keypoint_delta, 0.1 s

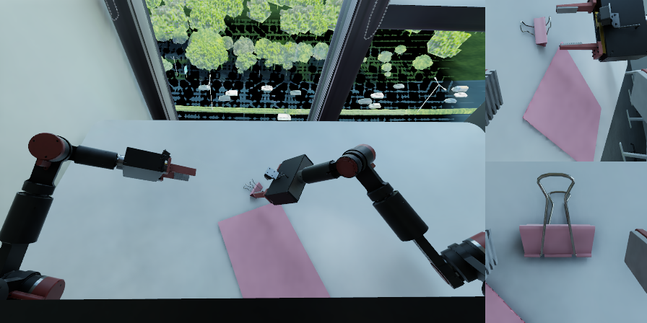R 71 633 393, -56 77 30, 47 0 88, 69. L -150 528 363, 90 43 8, 43 -84 -34, 70. Base. Head 0 52. Camera 684, 0 79 61, 100 -1 0

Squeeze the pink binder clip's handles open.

R491516504498499497502499505 L500500500500500500500500500 B500500500 E500500
